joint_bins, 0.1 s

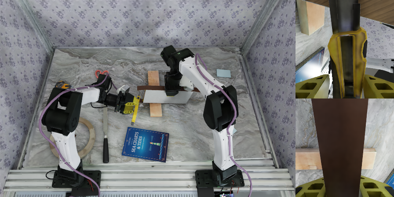R joints 25 122 111 -75 -6 114, 376 -99 126, 1 12 -99, -100 -3 -1, 22. L joints -16 114 61 -21 78 -33, 303 59 109, -19 -96 -21, 23 -25 94, 35. Camera -144 3 971, 49 0 -87, 0 -100 0

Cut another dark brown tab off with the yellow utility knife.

128 128 128 128 128 128 0 128 128 128 128 128 128 0
